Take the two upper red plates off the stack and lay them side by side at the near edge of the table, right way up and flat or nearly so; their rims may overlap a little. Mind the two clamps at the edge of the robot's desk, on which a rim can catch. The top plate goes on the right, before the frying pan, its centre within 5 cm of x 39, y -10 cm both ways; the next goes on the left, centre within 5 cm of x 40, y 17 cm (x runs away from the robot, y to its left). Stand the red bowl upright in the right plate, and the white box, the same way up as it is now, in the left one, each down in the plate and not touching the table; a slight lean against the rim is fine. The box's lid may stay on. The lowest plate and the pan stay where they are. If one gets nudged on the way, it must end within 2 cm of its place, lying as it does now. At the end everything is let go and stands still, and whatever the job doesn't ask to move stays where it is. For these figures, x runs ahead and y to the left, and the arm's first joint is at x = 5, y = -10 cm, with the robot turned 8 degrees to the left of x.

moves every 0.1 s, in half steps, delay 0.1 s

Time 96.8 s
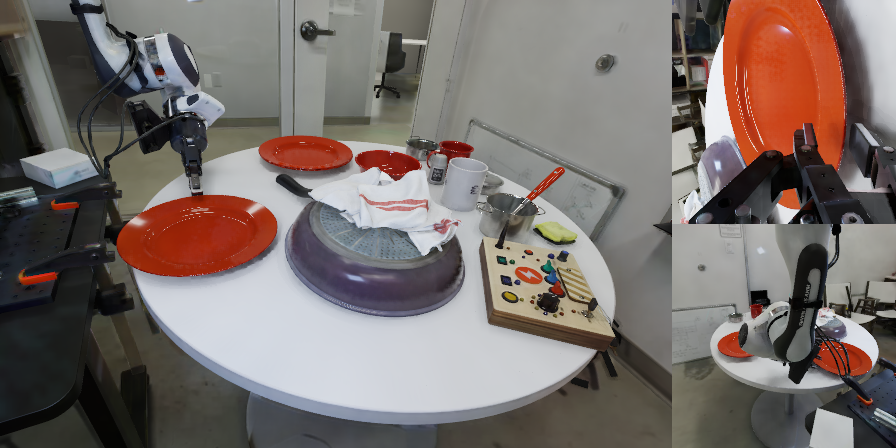C531 R439586407531555423478583551035e387442415

R503496494506500499510
R504496496506500499500
R504496496506500499500
R504496496506500499500
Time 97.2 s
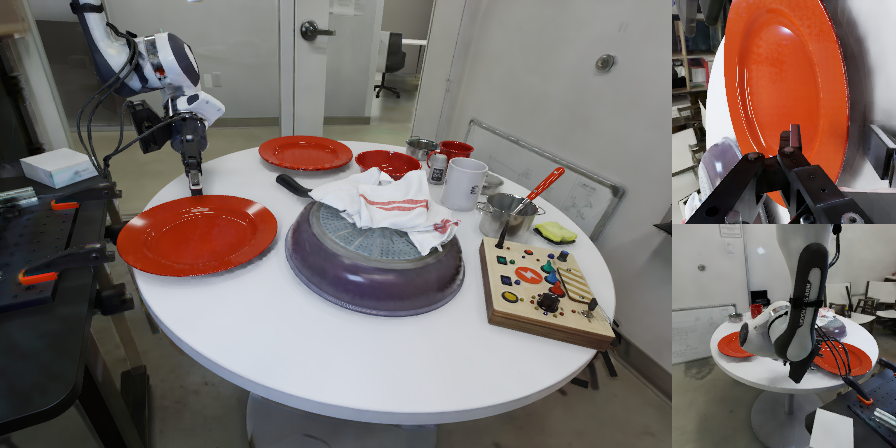C531 R439586407531555423478583551050e388442415

R504496496506500499500
R504498496
R504498498
hold
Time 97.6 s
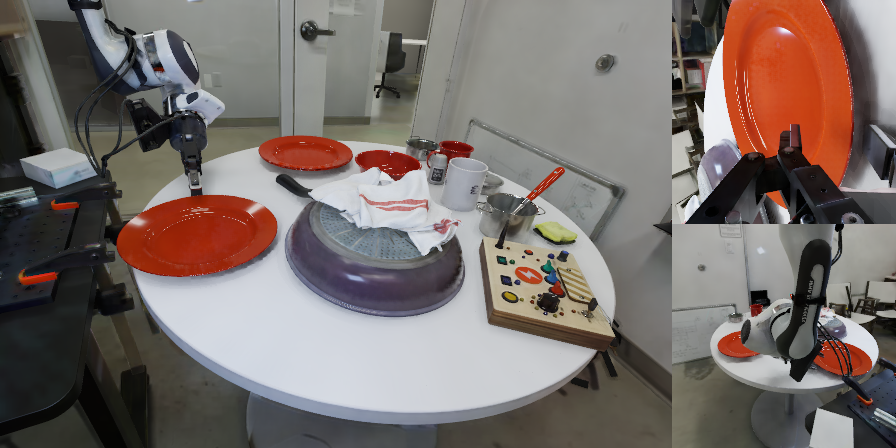C531 R439586406530557424478582553050e388440414

R504502502
R504502502
R502502502
hold
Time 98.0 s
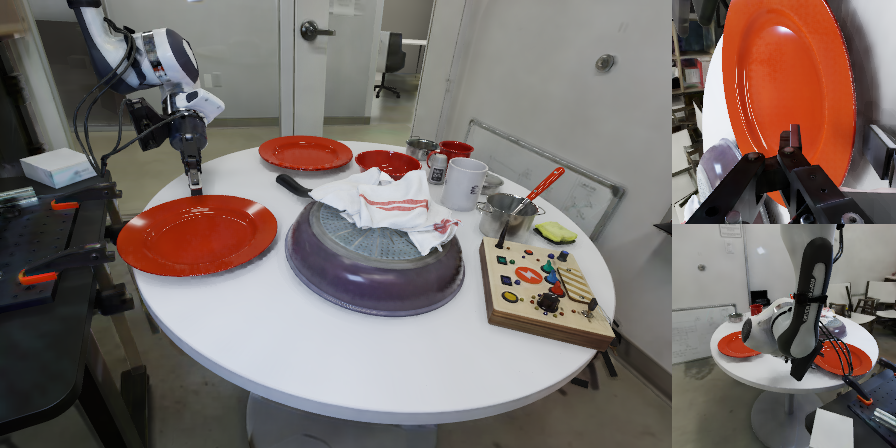C531 R439585406531558424477582553050e387440413

hold
hold
hold
hold
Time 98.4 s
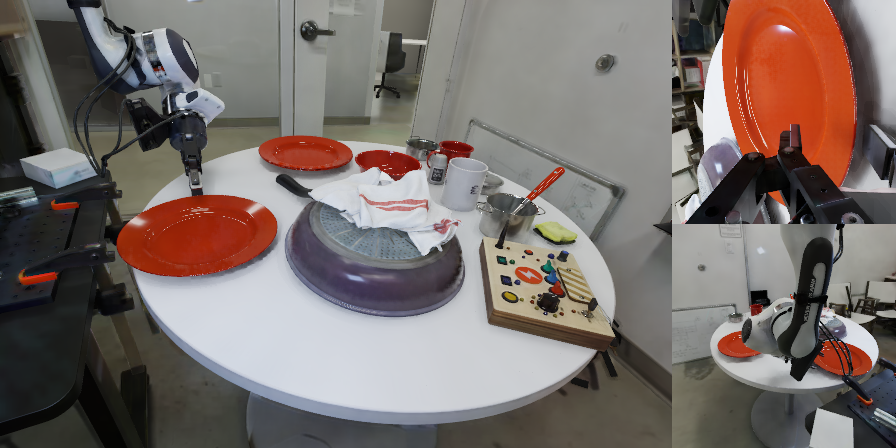C531 R439585406531558424478582553050e387439413

R495484531502498502500
R488464560502494504500
R497452585509486511505
R506442596512478519505
R512446577510478519500
R520448572510474523505
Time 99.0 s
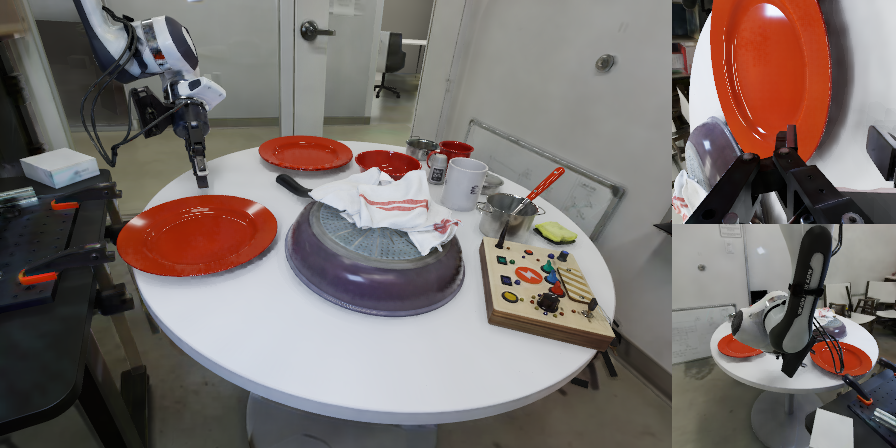C531 R440582417534563430472578556055e386437411

R524454574513472525505
R521464564512474523500
R525466570515474525500
R526468576517470526500
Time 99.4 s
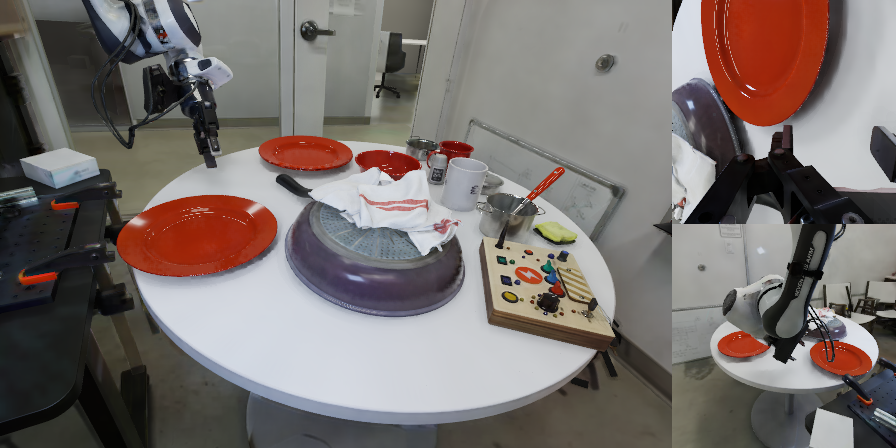C531 R443576428536571439458571557060e386432406

R523472568513474525500
R526474574515472525508
R525480582515468527508
R520486572512472523506
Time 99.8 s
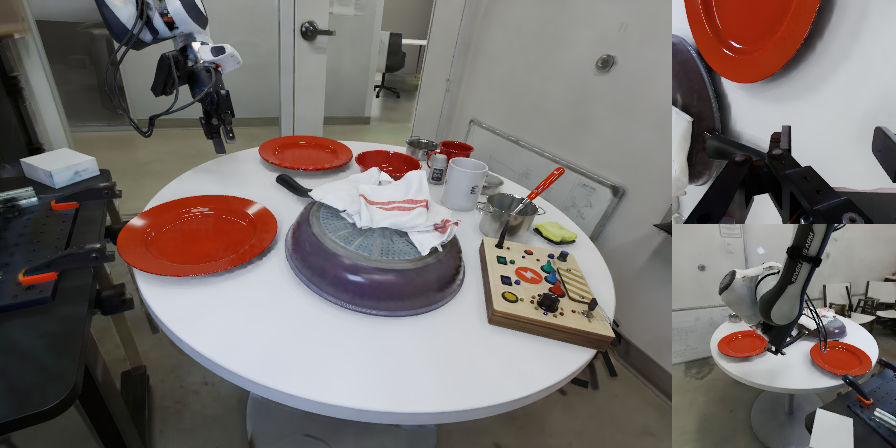C531 R447572438536579450444561556065e388429402

R520492576515472525500
R519498584515472527500
R514500575513476525500
R517508581515476527508
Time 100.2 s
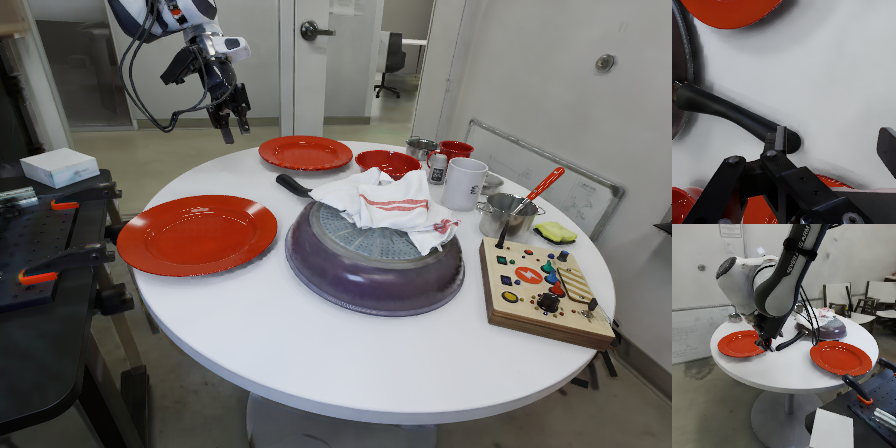C531 R451570449535586462431551552068e390429400

R517518589515474527508
R515524581513476525506
R517536587513474527500
R518544593515472527500
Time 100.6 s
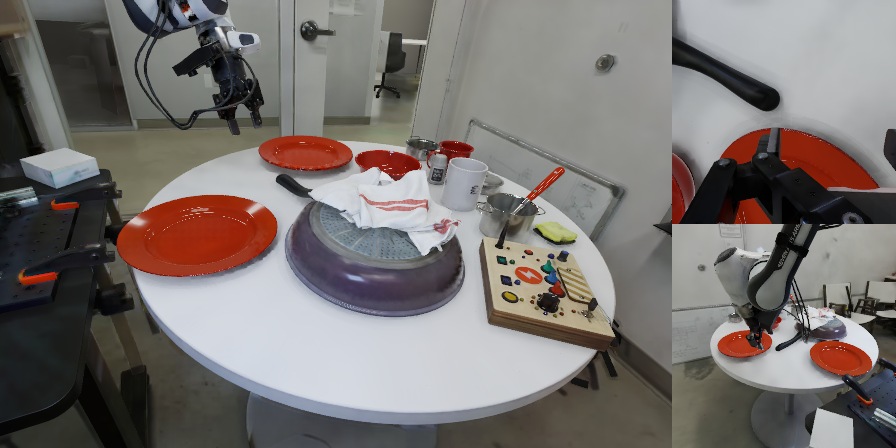C531 R454570459530591473421540546076e394430400

R515546589515474527500
R518548593515474527508
R518548593515474527508
R518546593515476525505
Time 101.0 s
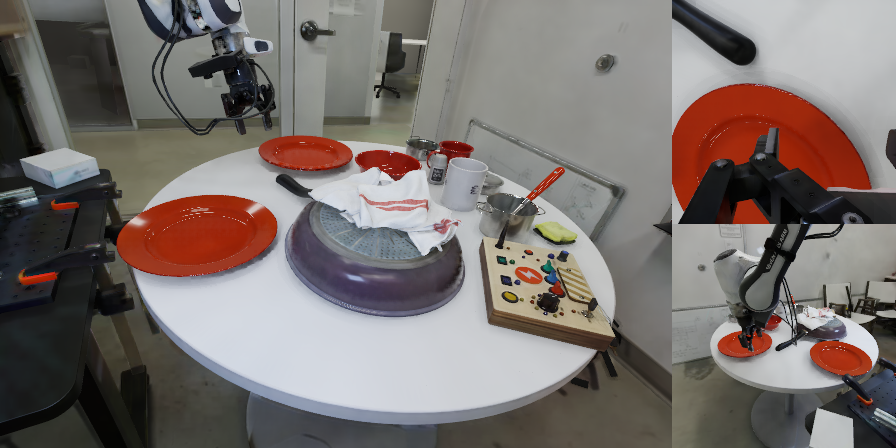C531 R457574470524596483412528538081e400435402

R514540571510482519500
R511536563510484517500
R506534558508484517500
R504530556508486517500
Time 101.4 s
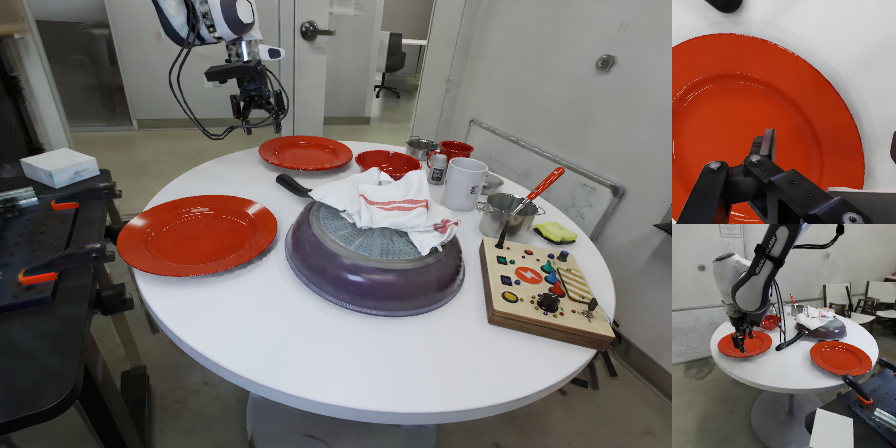C531 R459578479518598490407520531083e405440404

R503528550508488515500
R503526544507490513500
R500526538505490514500
R500524536505492514500
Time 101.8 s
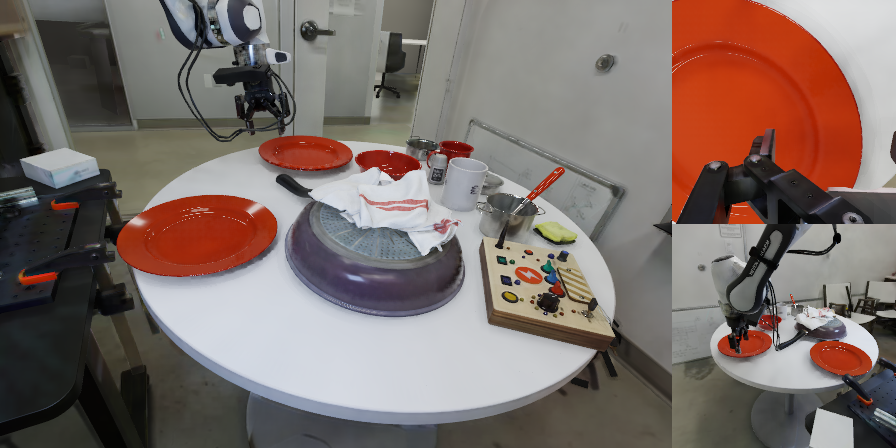C531 R461580484515599494405516526083e409443405

R500522534505492514500
R500522534505492514500
R499520528505492512500
R496518523503494510500
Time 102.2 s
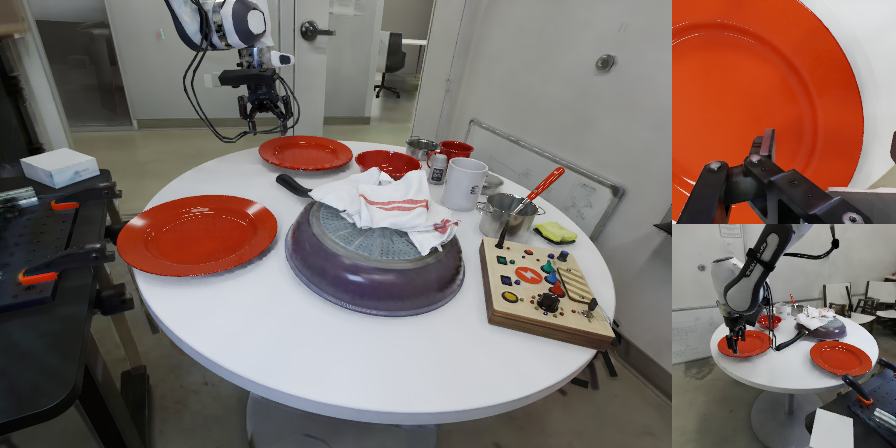C531 R461581487512599497404513523083e411446405

R494516519503496508500
R492514517503498508500
R492514515501498508500
R491512513501498508500
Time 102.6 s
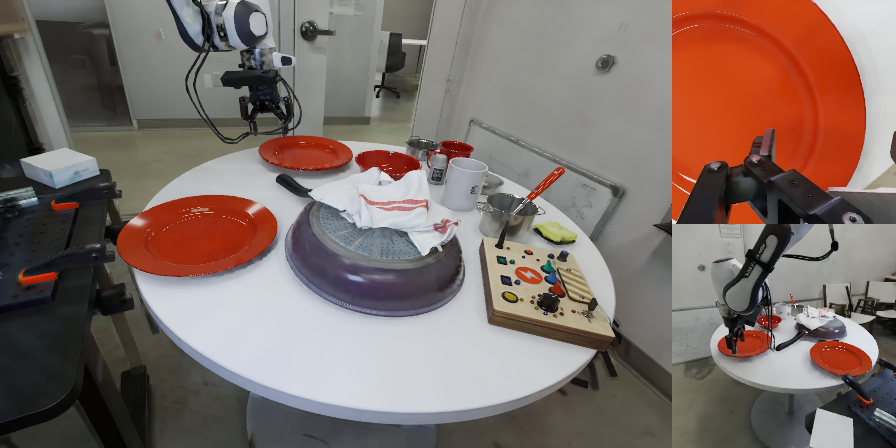C531 R462582488511599497403512522083e411447406

R495512511501498506500
R497510506
R498506502
hold
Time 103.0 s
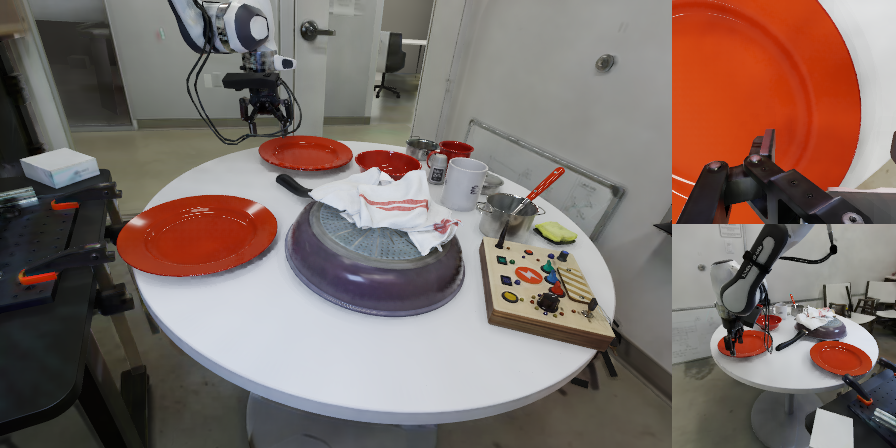C531 R461583490509600498403509522083e412448406

R500498496
R500496496
R500496496
R497496494
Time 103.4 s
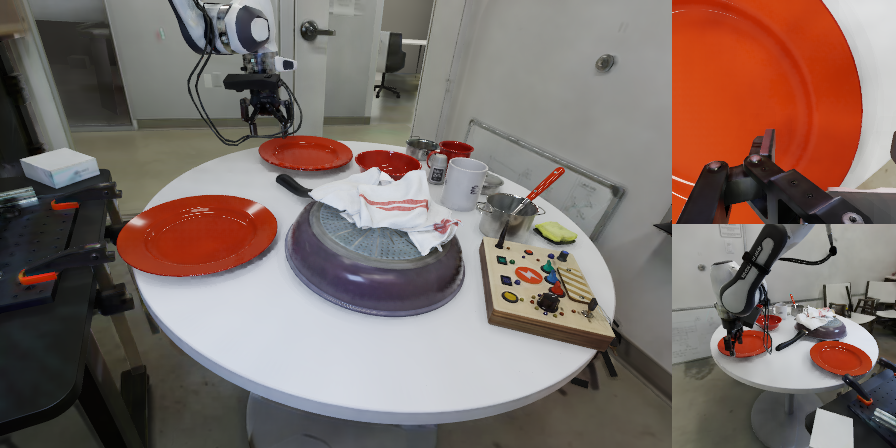C531 R461584490509600499403509522083e412449406

R498496496
R498496496
R500496496
R500496498
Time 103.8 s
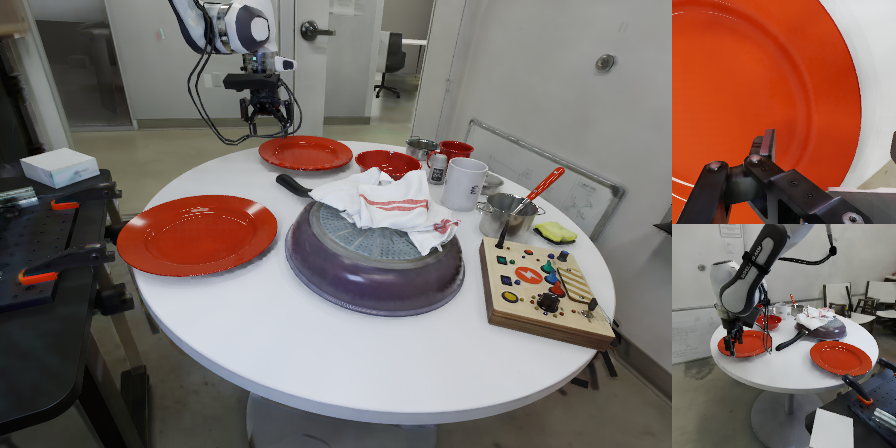C531 R461584490508600498403509522083e412449407

R500496498
R502512498
R504528498
R504540498
R504550498
R506546501
R509536505
R513526511
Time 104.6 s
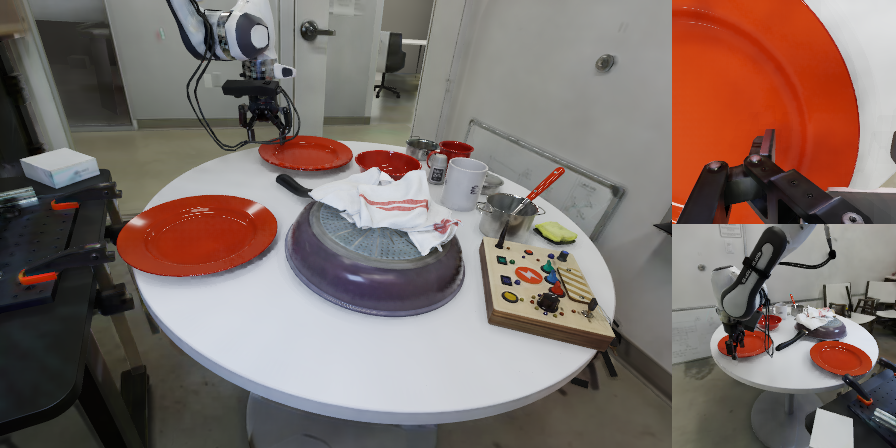C531 R459588488507600496403507522083e413451407

R515518510506500495500
R515516510506500495500
R513514511506500495500
R513514511506500495460
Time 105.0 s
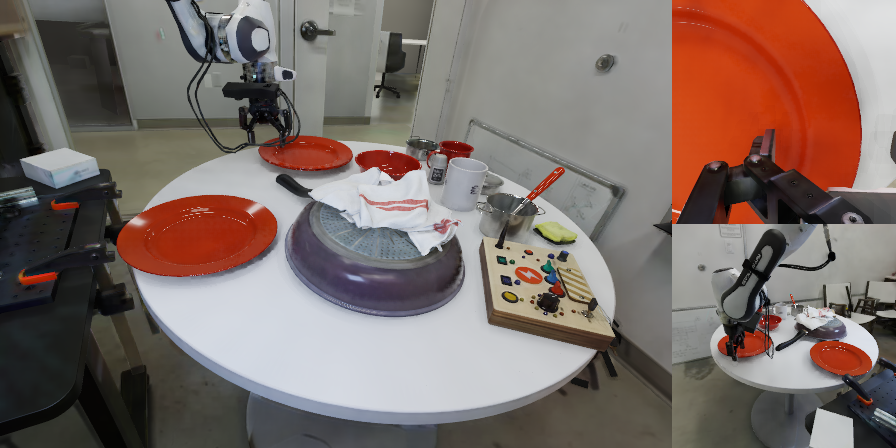C531 R460589488506600496403507522083e414452408

R513514511506500495460
R513516511506500495460
R511514509504500496460
R507512505502500498460
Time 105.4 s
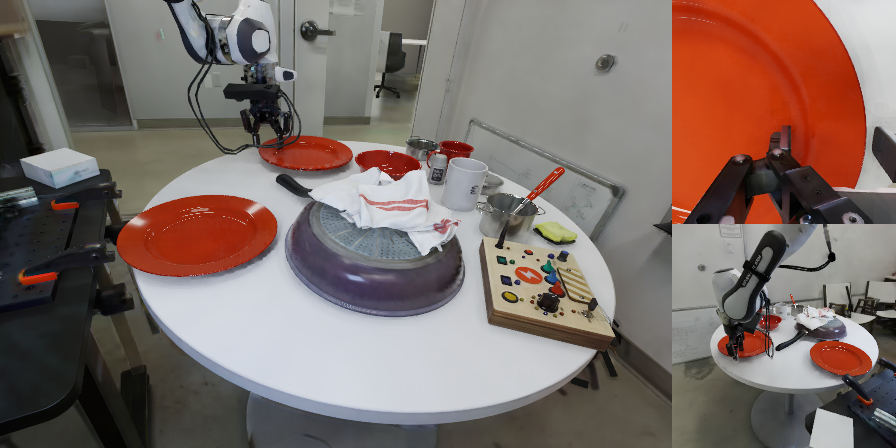C531 R460590489507600498403507522058e414452408

R504506504500498498460
R502500504500498498460
R502502502498498498460
R500504500498500498460
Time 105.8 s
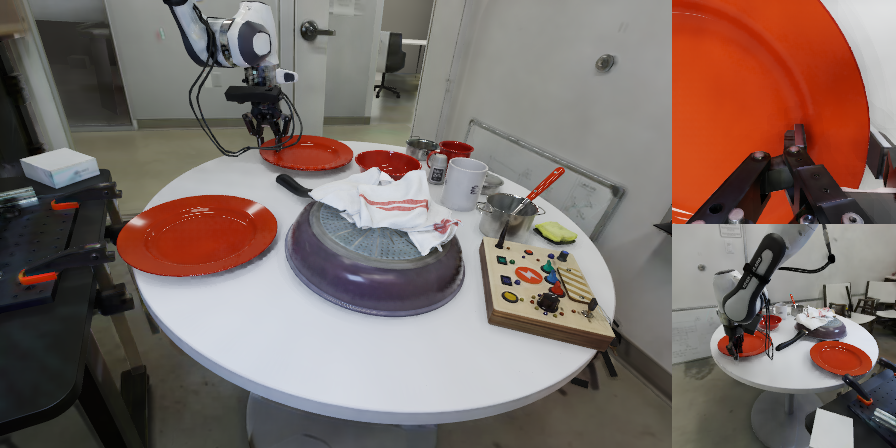C531 R461591490508600499403508522044e414453408

hold
hold
hold
hold
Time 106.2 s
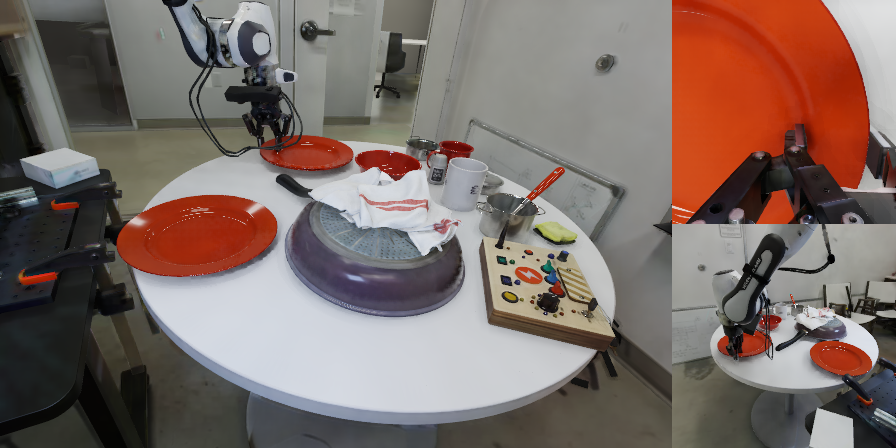C531 R461591490508600498403509521043e414453409

R497490494
R495478492
R491468493
R489458493
R479454494
R471452493
R461458492498500502460
R453462489498500502460
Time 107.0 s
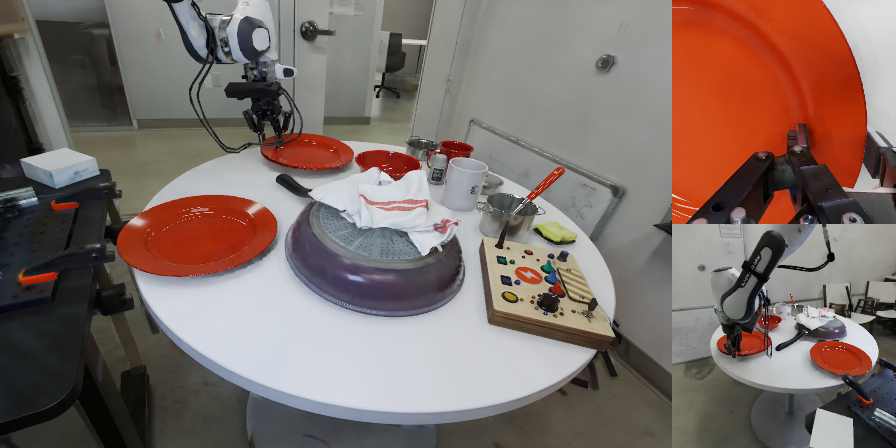C531 R461588492510600499403509522040e413452408

R448468487496500502460
R446472486496500504461
R452474485
R456478483
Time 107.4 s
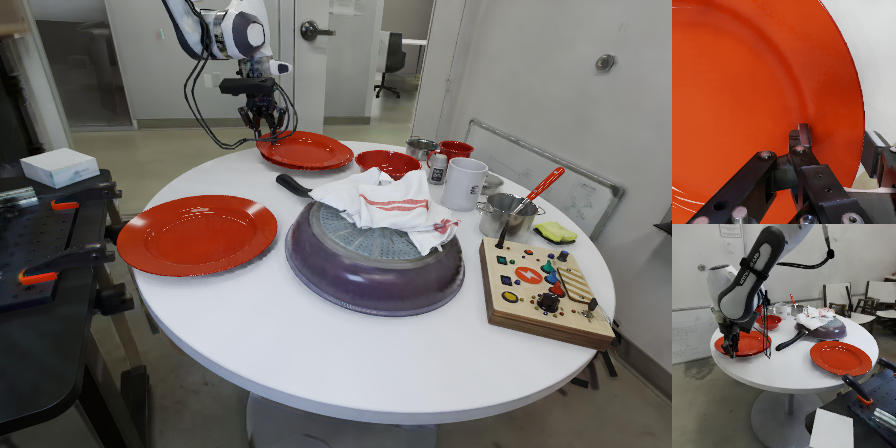C531 R458586493510600499403510521038e411451409

R462480480
R466482479
R468484479496502504524
R468484479496502504524
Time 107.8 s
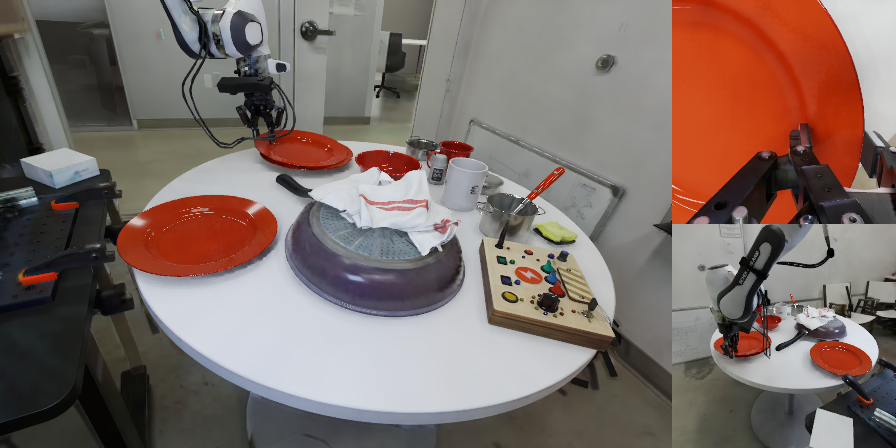C531 R457586493510600499403510521037e411450409

R468484479496502504524
R474482481498502502518
R488480483498502502510
R499482488
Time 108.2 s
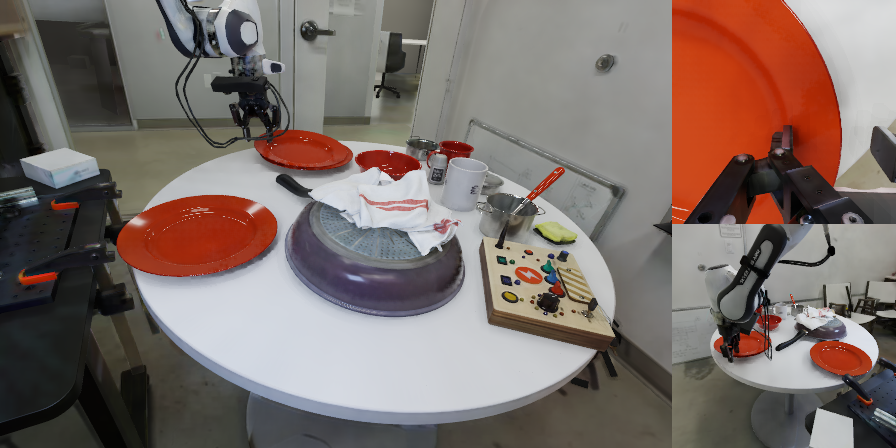C531 R453586492508600498403509521061e410449408

R503488494
R504498498
R502504502
R500508504
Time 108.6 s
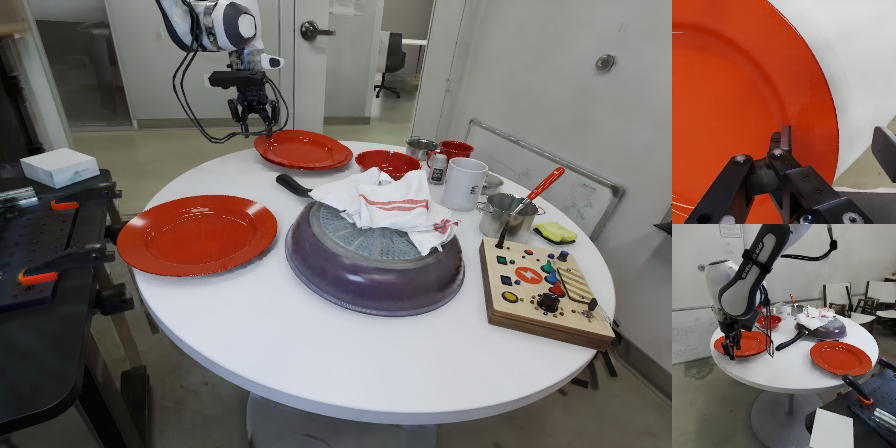C531 R453583490509600497403509522061e409446407

R501506506
R501506508
R501506508
R503510506498500484500
R507512505494500466500
R507508505491498451500
